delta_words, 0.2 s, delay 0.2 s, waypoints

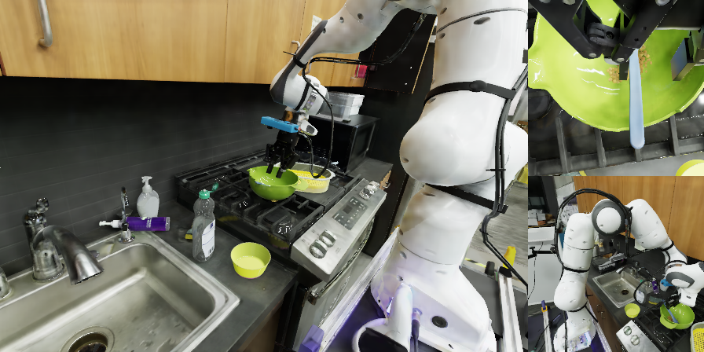R 74 344 850, -26 93 -25, 70 0 -71, 45. Camera 687, 4 39 92, 99 -11 0

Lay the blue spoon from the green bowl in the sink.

R left 5 down 8 away 9 tipnear 1 open 1
